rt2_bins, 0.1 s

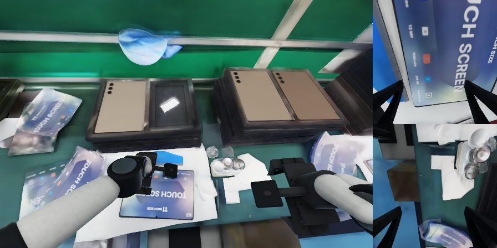R 291 -176 257, -3 0 -100, 100 0 -3, 89. L 378 167 47, -13 1 -99, -99 12 13, 89. Camera 291 76 624, 46 -10 -88, -6 -99 9

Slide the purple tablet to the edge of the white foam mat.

0 128 128 128 128 128 128 2 128 128 128 127 128 127 2
